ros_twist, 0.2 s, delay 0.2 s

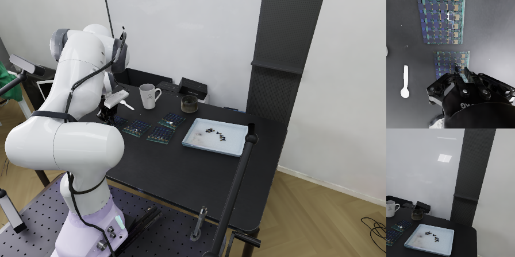R 546 400 28, -1 -2 -100, -99 12 1, 24. Camera -285 -437 862, 71 31 -63, 39 -92 -1

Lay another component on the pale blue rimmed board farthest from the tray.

twist: {linear: {x: 0.000, y: 0.000, z: 0.000}, angular: {x: 0.00, y: 0.00, z: 0.00}}
gripper: {position: 0.000}
